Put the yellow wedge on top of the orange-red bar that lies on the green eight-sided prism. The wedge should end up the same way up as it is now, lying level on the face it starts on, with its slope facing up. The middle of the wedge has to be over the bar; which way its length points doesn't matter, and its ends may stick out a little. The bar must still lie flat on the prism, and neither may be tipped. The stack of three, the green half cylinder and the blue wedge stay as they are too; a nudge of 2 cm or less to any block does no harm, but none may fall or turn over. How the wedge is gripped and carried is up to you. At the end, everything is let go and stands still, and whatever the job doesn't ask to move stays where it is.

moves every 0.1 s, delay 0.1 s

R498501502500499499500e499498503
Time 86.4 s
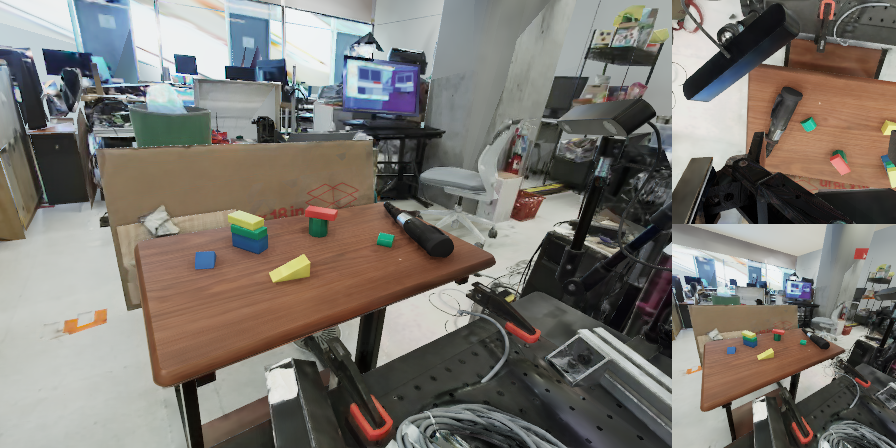C524 R568471356498598518423510437084e604408228

R492505508500495498500e495493510
R482511518500491496500e489486522
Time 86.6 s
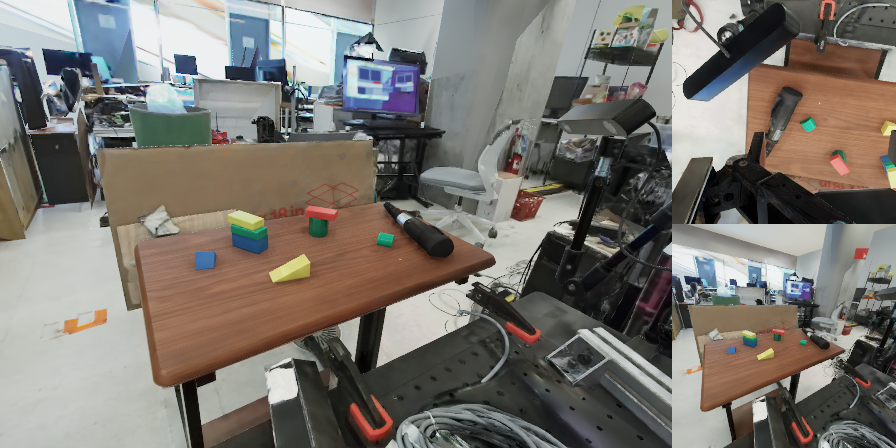C524 R568471356498598518425511435084e604408229

R472518526499487494500e482479535
R463525531498482493500e476477545
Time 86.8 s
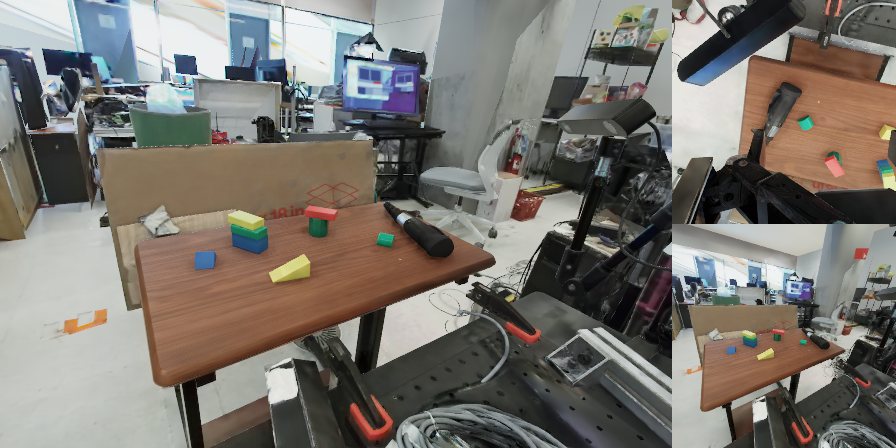C524 R564474360500598518431513429084e601405234

R455532532498479493500e471478552
R448542532497476494500e466482557
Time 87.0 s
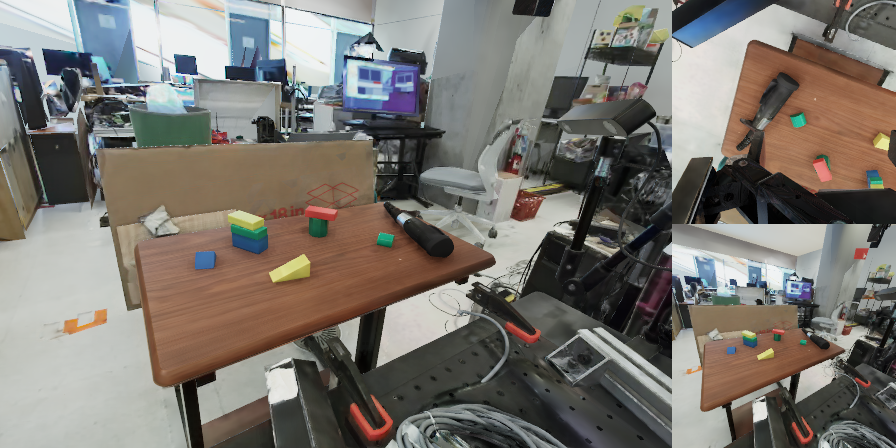C524 R555480367503599517443516420084e596400244

R441551528497474494500e462487562
R437560524496473495500e459493565
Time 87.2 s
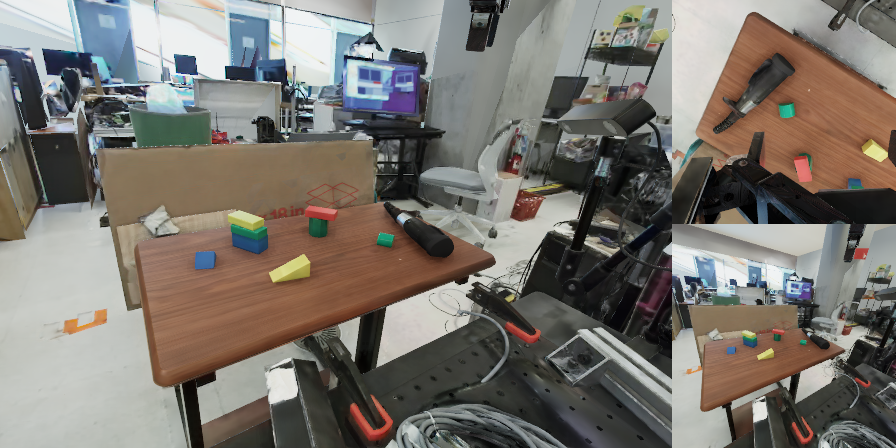C524 R544489373505599516460516410084e589397256

R434567516495471496500e457501565
R434572507494471498500e456508563
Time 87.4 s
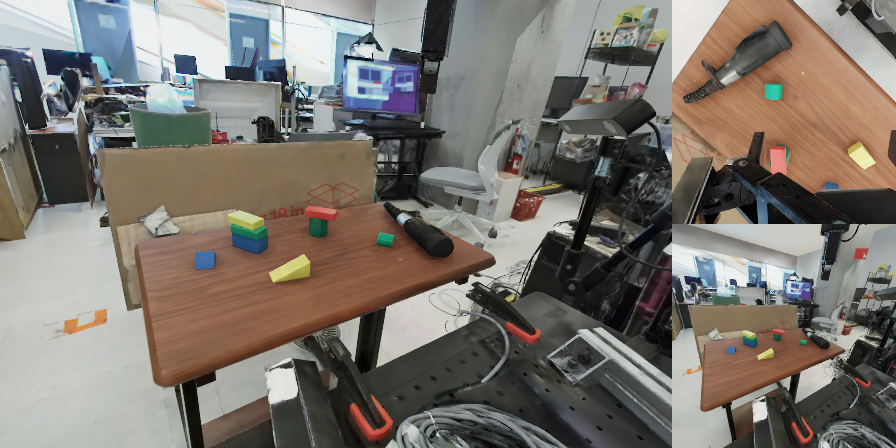C524 R531503377506599514481515403084e580396270

R436574499494473499500e457515559
R441572490494475500500e461520553
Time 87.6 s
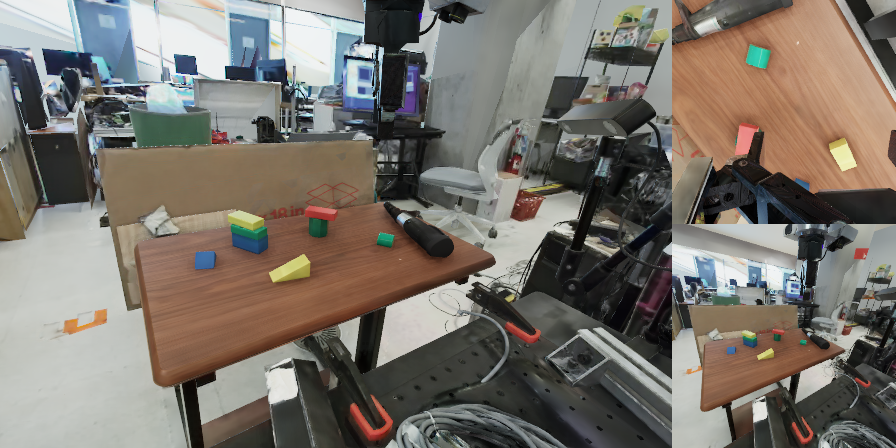C524 R517519377505599510502510401084e571398283

R448568485494477501500e464523546
R455560481494481502500e469524538
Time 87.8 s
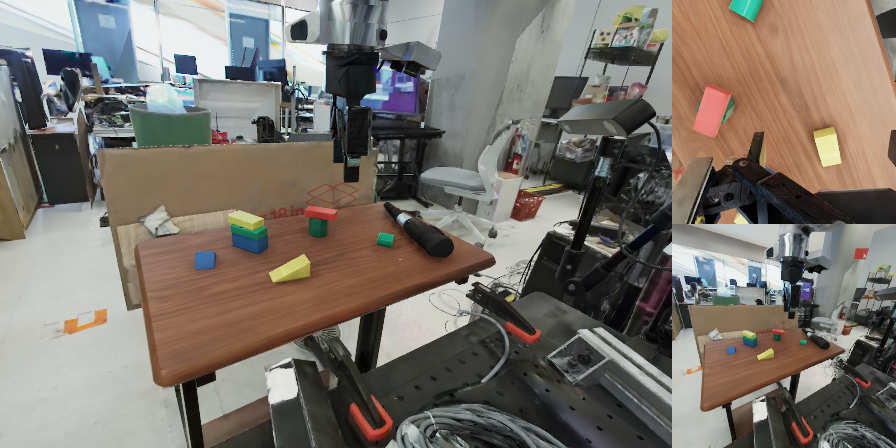C524 R505534374504600506521505402084e563402293

R465550482495485502500e475522529
R474536484496489502500e482517520
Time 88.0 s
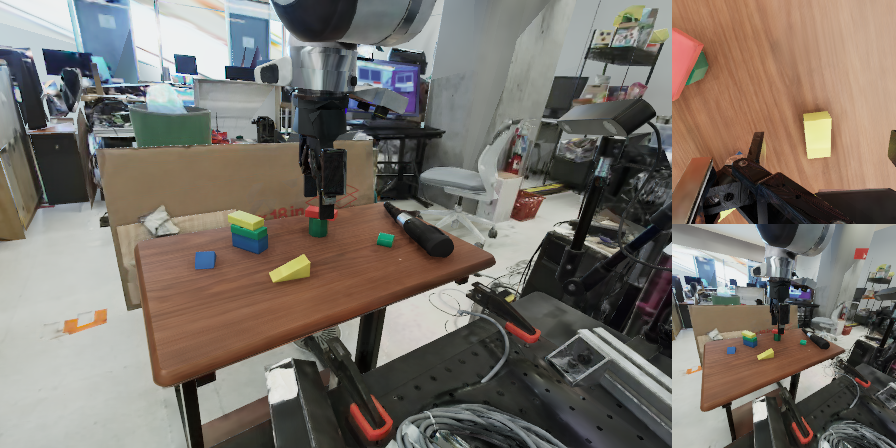C524 R496546370502600503534502406084e557407301

R486520491498494502500e490510511
R495506497e498503503
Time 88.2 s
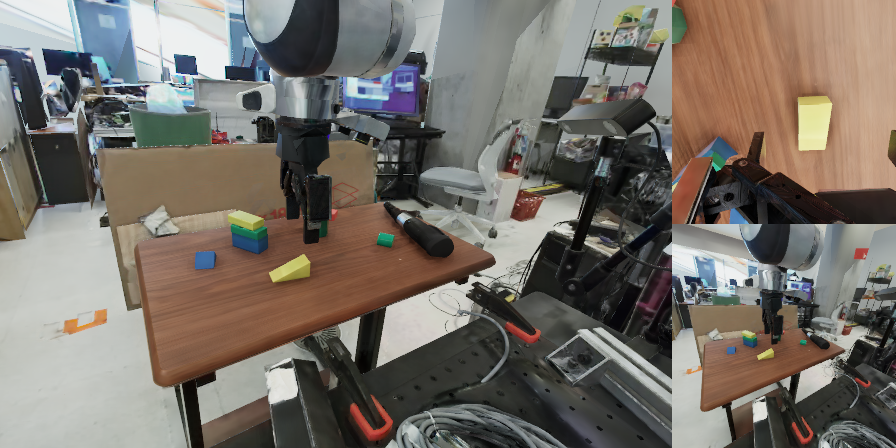C524 R492553367501600500540500408084e554411305

hold
hold
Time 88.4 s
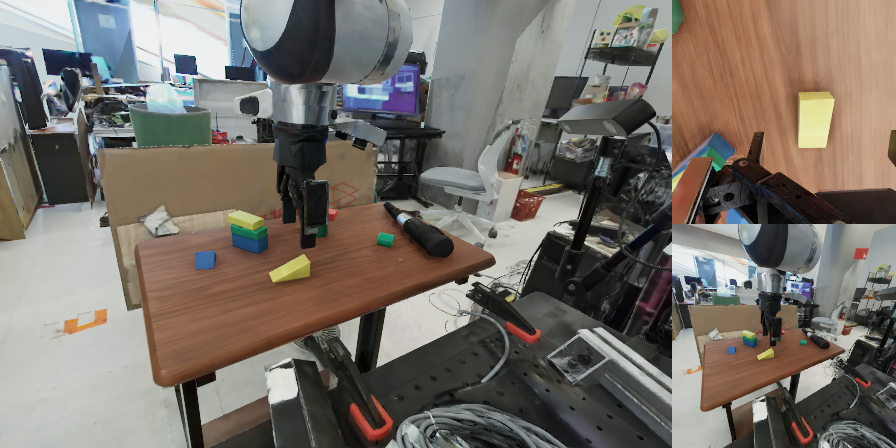C524 R491554367500600500541500409084e553411305

hold
hold
R500508500500500500474
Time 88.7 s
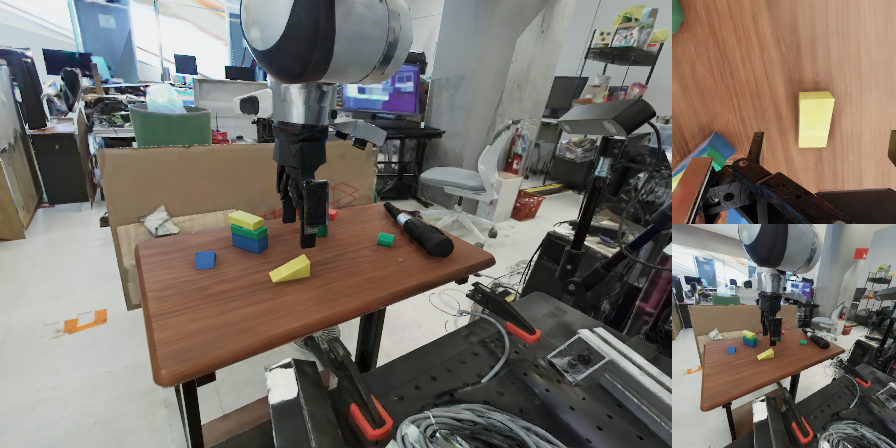C524 R491554367500600500541500409084e553411305

R500516501500500500474
R500522502500500500477
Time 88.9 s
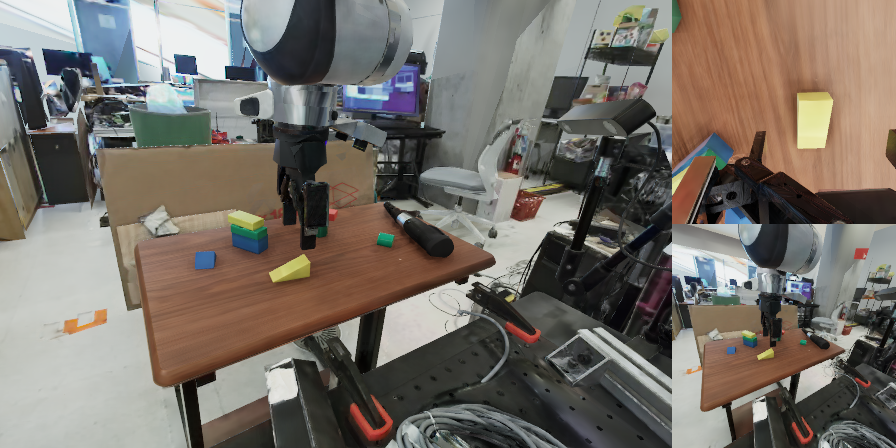C524 R491555367500600500541500409077e553412306

R500520503500500500485
R499513502500500500494
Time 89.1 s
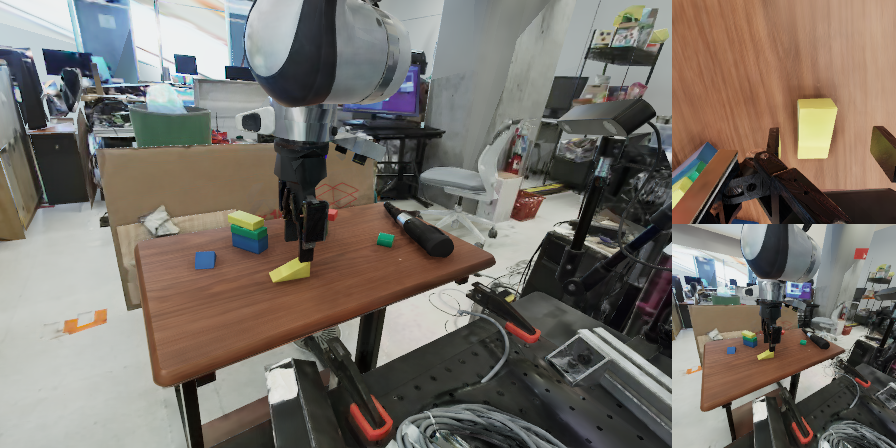C524 R491560367500600499541499409061e551414308

R499510502
R499509502
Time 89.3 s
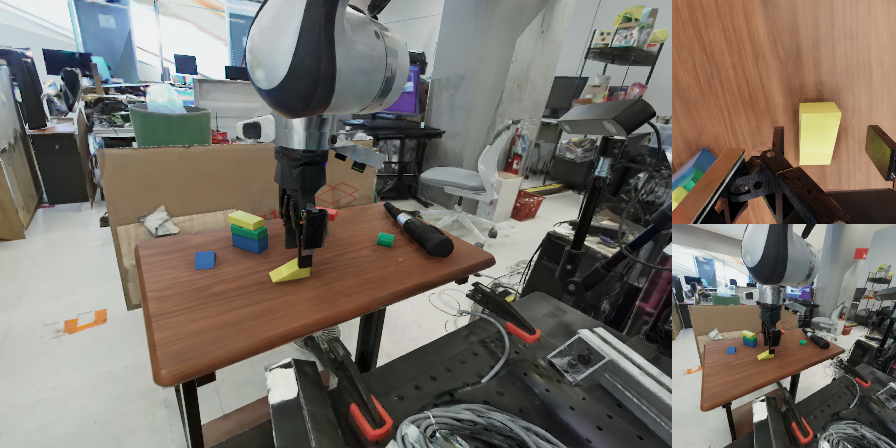C524 R491562367500600499541499409058e551415310

R500509502
R499508501
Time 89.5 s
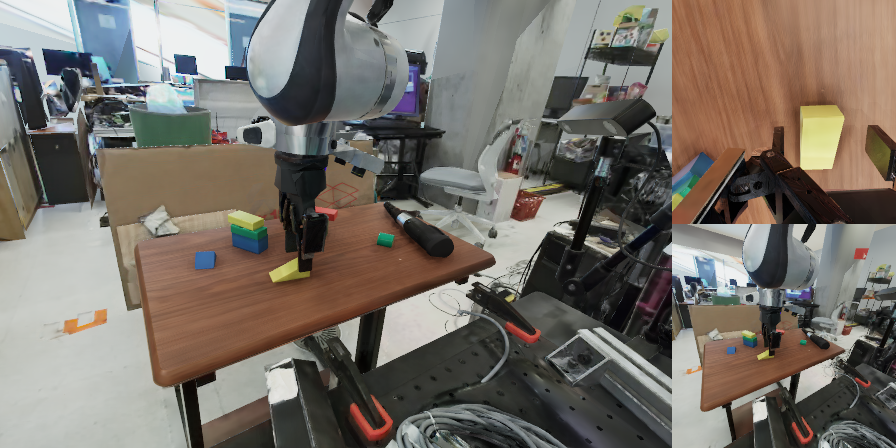C524 R491564367500600499541499409058e550416311

R499508501
R499509502
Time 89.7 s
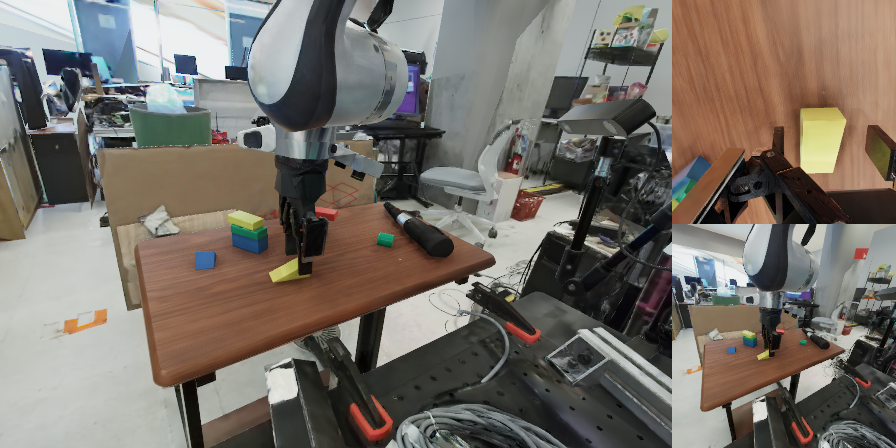C524 R491565367500600499541499409058e550417311

R500506502
R500503502501500499460
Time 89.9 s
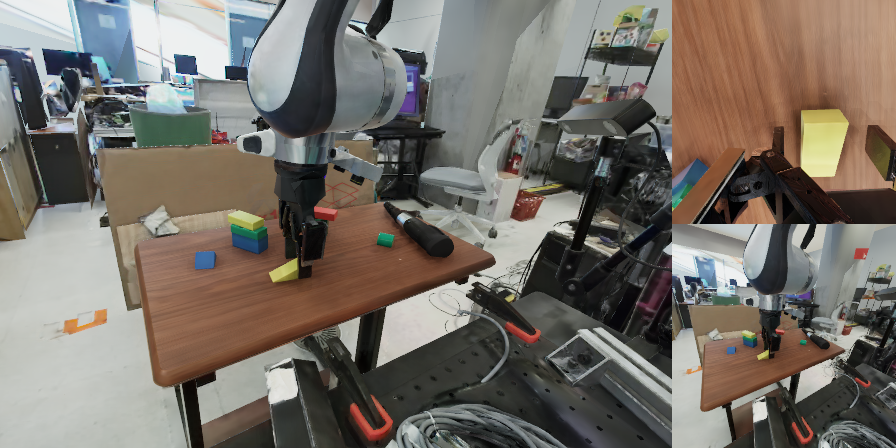C524 R491567367500600499541499409058e549418312

R499500501501499499460
R499500501501500499460
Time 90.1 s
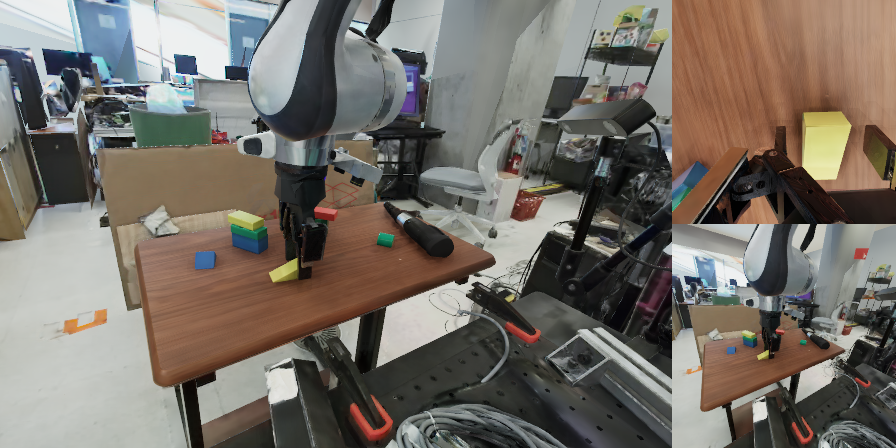C524 R491567367500600499541499409051e549418312

R500501501500500500460
R501501501500500500462
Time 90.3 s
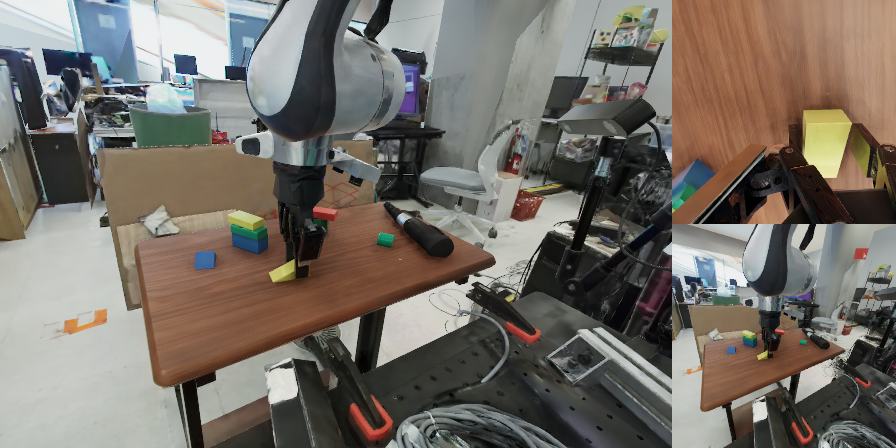C524 R491567367500600500541500409034e549418312

R500501500500500500471
R500501500500500500471
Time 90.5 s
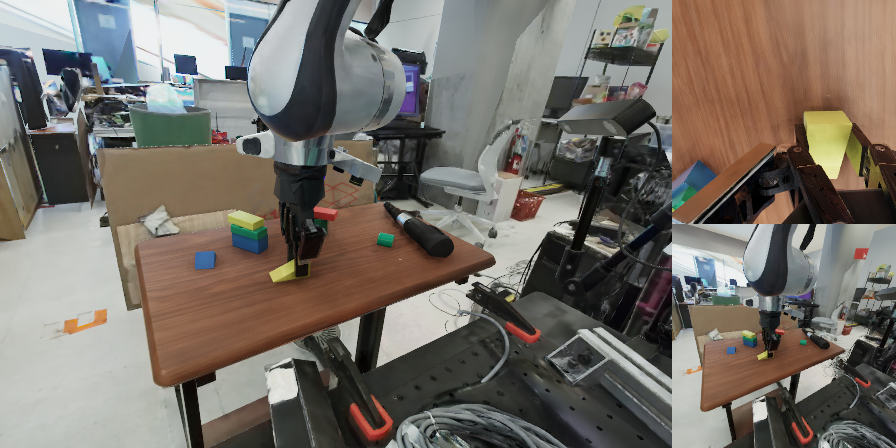C524 R491567367500600500541500409029e549418312

R500501500500500500471
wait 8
R500491501
R500482502
R502470507500502500490
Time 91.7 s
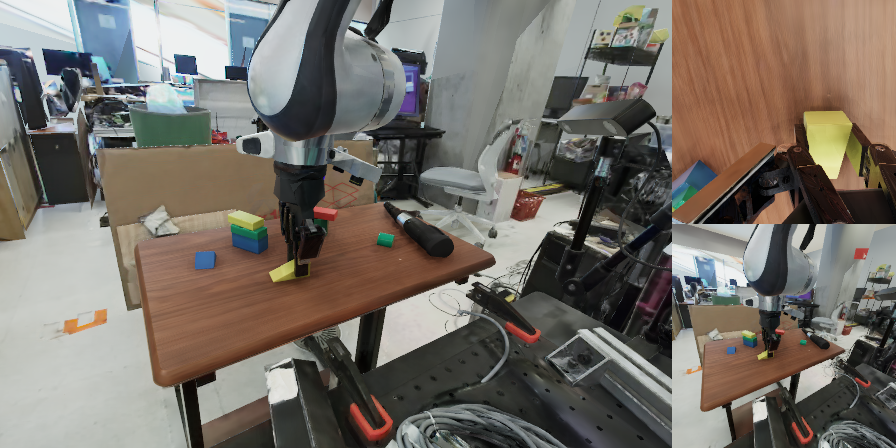C524 R491566368500600500541500409029e549417311

R504464510500503500490
R506467516499509500490
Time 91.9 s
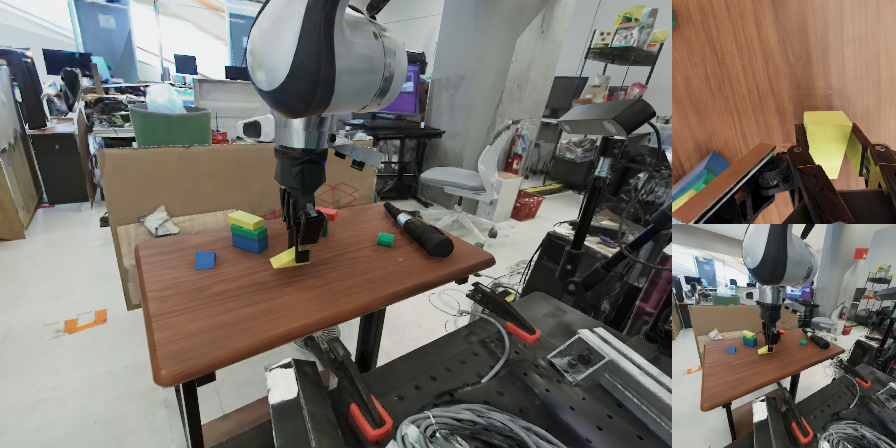C524 R491560370500600500540500408029e551415309

R505472519499514500490
R506476525499516500490
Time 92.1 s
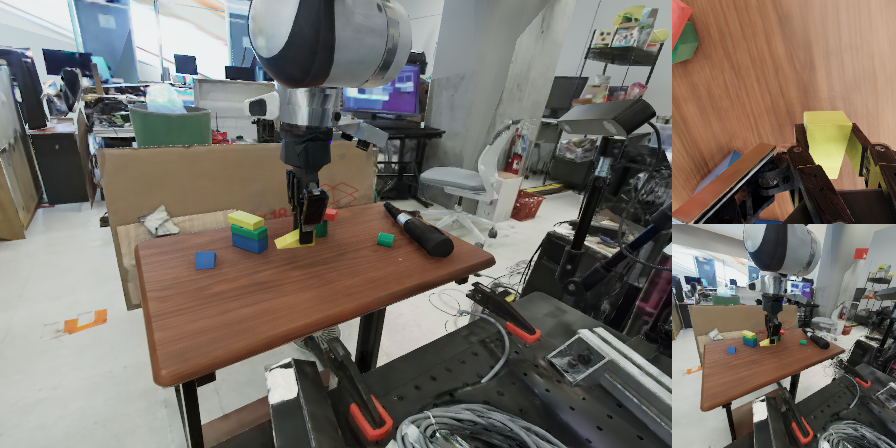C524 R493554373500600500532500405029e553413308

R506478526500517500490
R507481527500517500490
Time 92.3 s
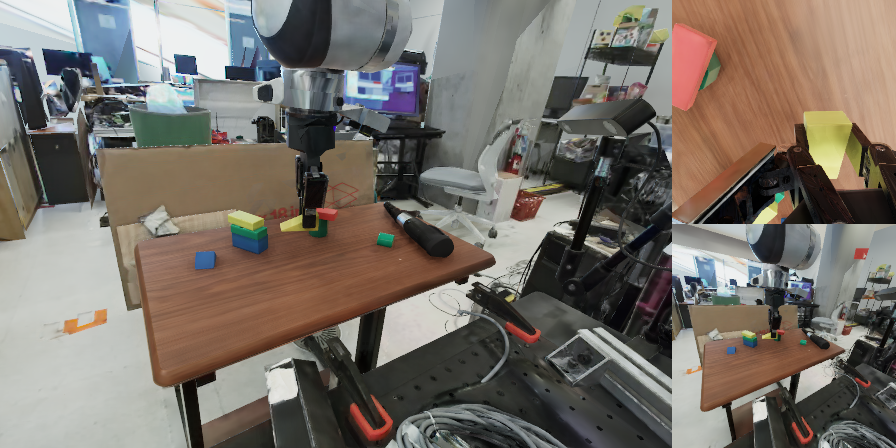C524 R494550379500600500520500402029e554412308

R507484528500517500490
R507488530500517500490
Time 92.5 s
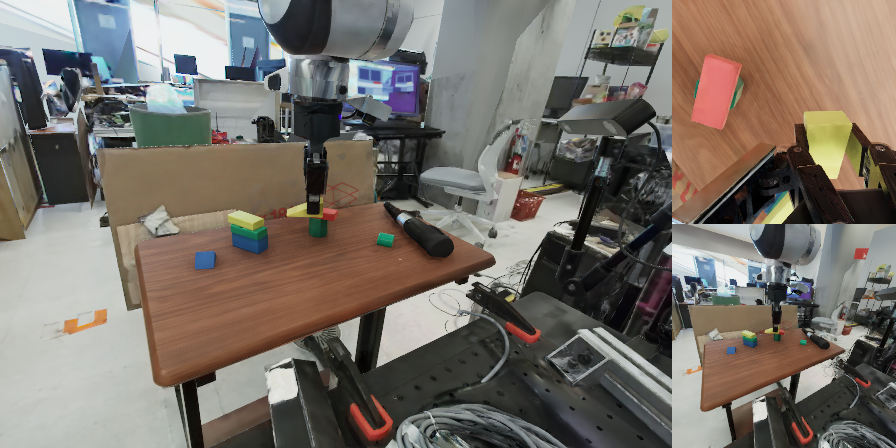C524 R496546385500600500507500400029e554413308

R507491530500516500490
R504494518499510500490
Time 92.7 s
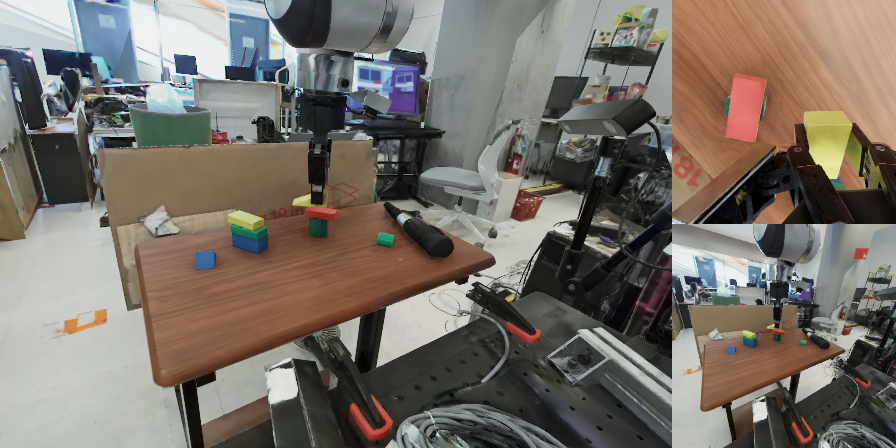C524 R498545391501600501494501400029e554414310

R502495513499507501490
R502496514500508501490
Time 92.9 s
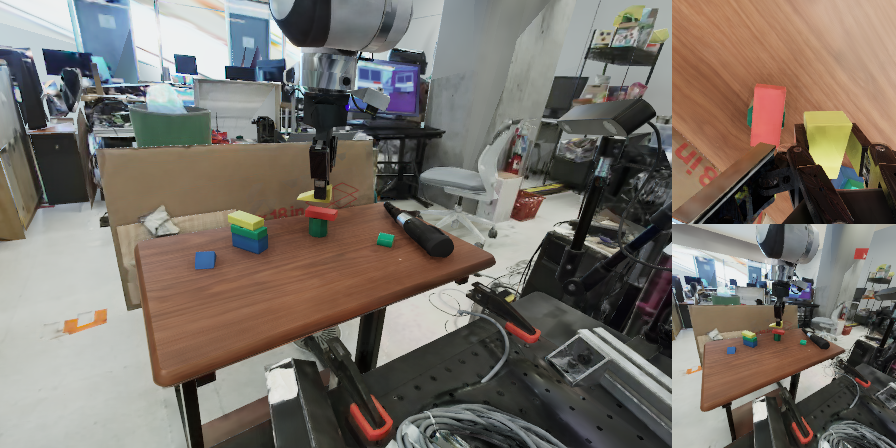C524 R498544395501600500488500401029e554415312

R504496517500508500490
R502497513499506500490
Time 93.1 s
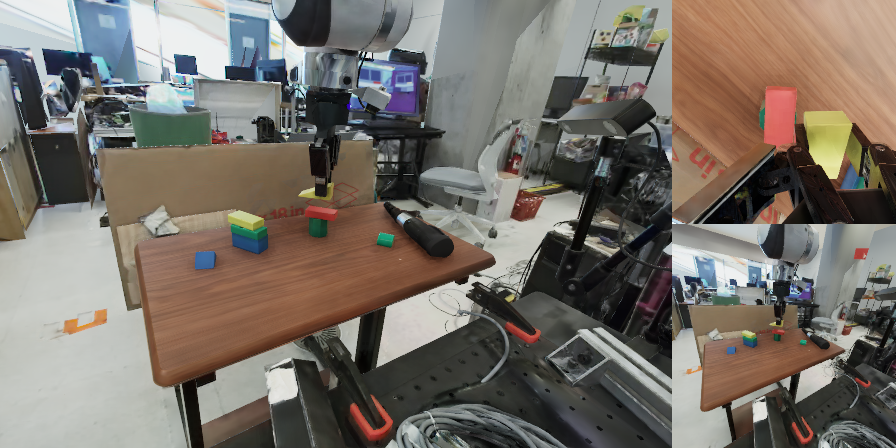C524 R499544398500600500482500402029e554416313

R499496507499504501490
R501497506
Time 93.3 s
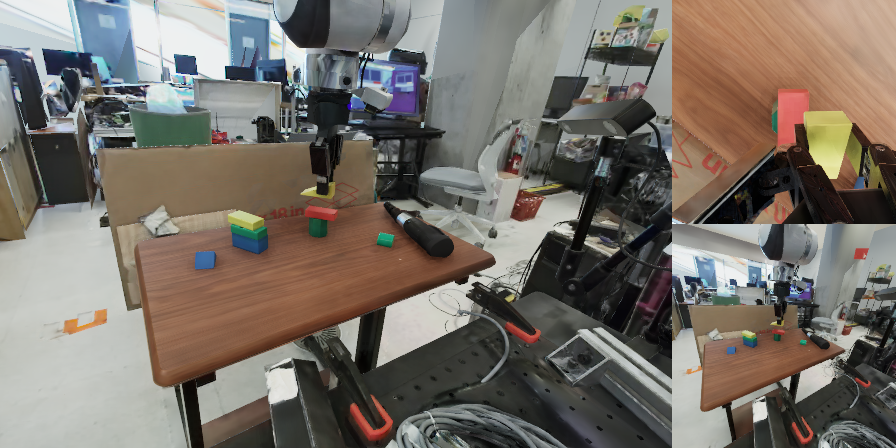C524 R500544401501600500478500402029e553417314

R502498505500501500490
R501498507
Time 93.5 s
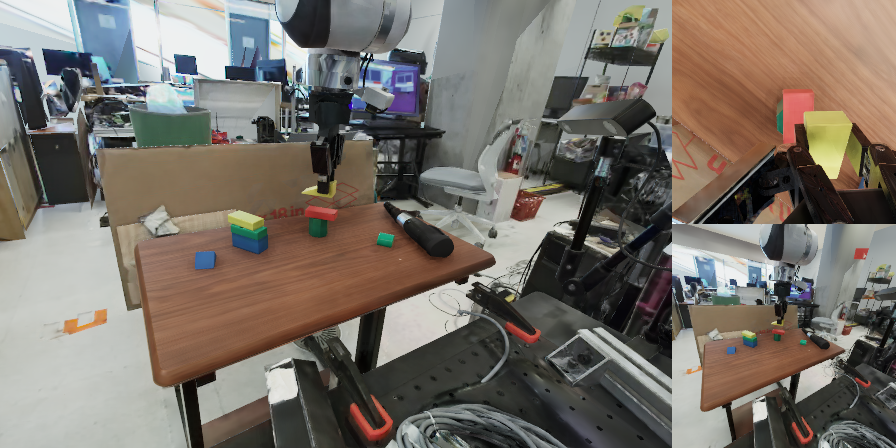C524 R500544402500600500477500403029e553418315

R500497507500502500490
R501497507
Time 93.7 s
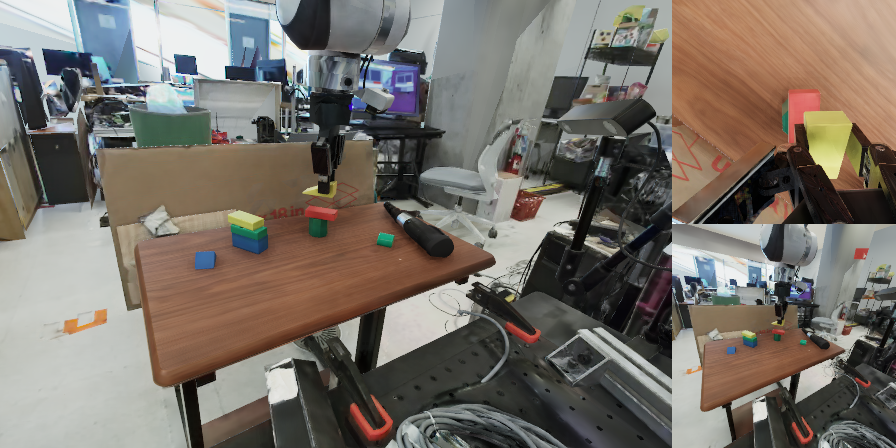C524 R500544403500600500476500403029e553418315

R501497505
R500497502
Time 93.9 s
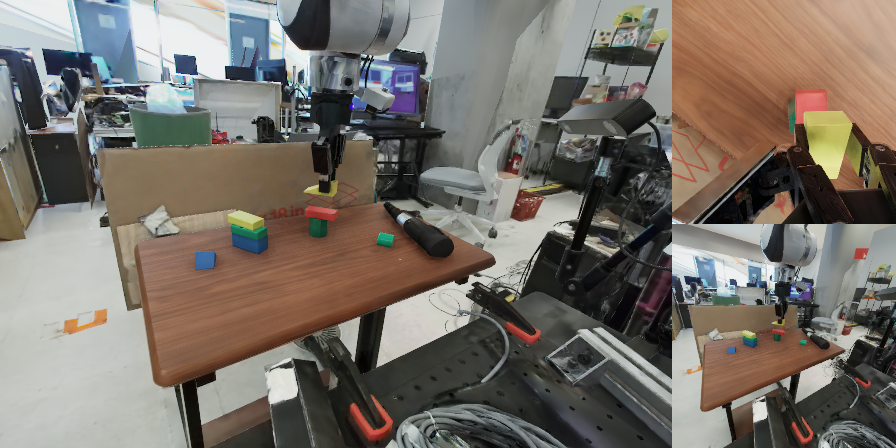C524 R501544405501600500475500403029e553419316

R500497500
R499496499
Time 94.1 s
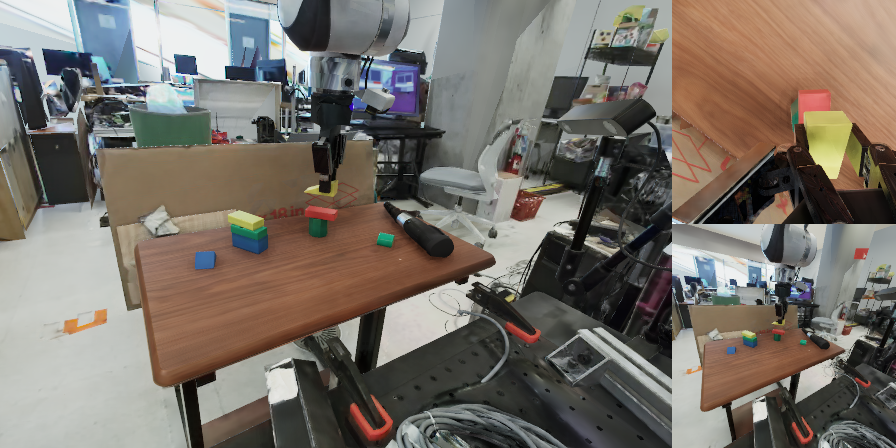C524 R501544405501600500475500403029e553419316

R499496499
R500497499
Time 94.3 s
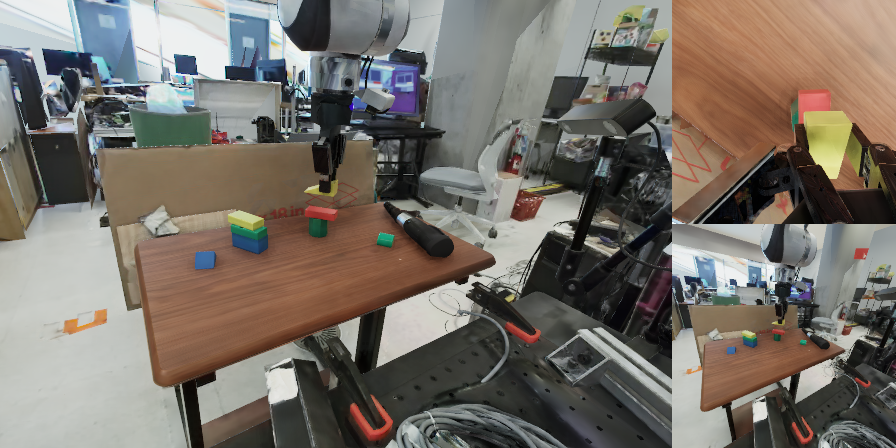C524 R501544405501600500475500403029e553419316

hold
hold
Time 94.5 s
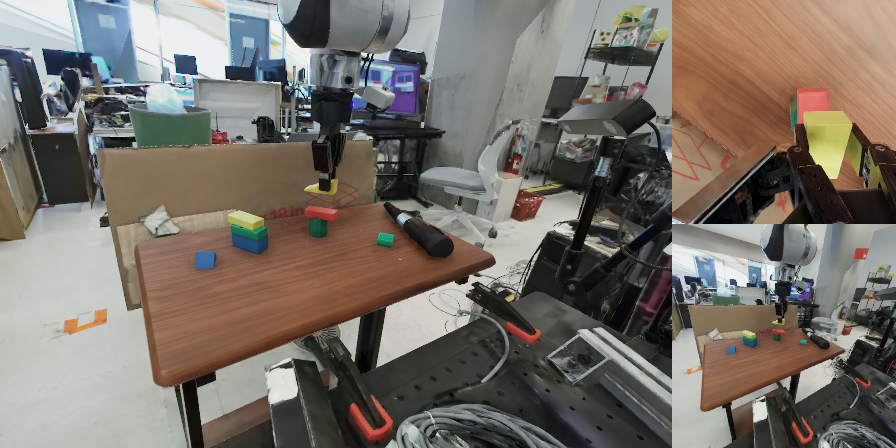C524 R501544405500600500475500403029e553419316

hold
hold
